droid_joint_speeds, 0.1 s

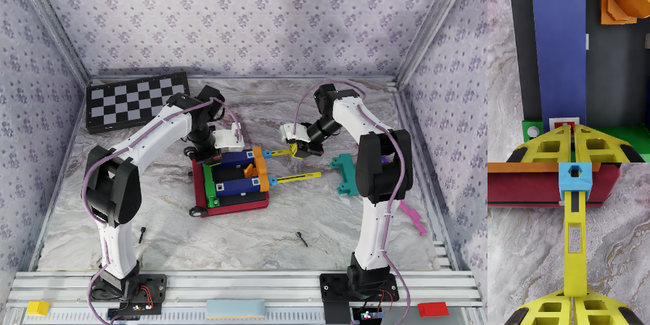R joints 9 119 93 -65 -34 -91, 373 -152 81, -9 55 -83, 99 17 0, 0. L joints -31 111 95 -66 11 50, 330 79 119, 3 -23 -97, -99 -17 1, 0. Camera -170 -2 953, 50 0 -86, 0 -100 0

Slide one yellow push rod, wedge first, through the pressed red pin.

[0.14, -0.03, -0.05, 0.12, 0.00, 0.17, 1.00, 0.00, -0.01, 0.00, 0.00, 0.00, 0.00, 1.00]
